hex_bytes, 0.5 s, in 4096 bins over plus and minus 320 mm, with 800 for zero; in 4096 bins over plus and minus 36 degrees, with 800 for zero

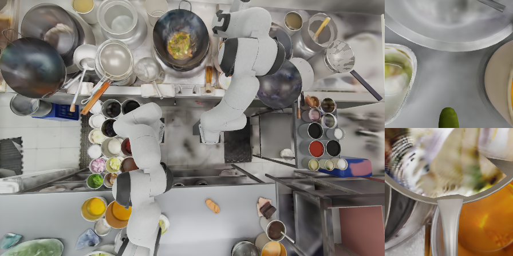R 300 813 700, 0 100 5, 100 0 -2, 11. L -272 853 -607, -3 100 5, -90 -5 43, 8. Camera 1053, 8 99 7, 100 -8 0

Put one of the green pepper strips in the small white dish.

800800800800800800FFF7856EB87A8417C176EE1E
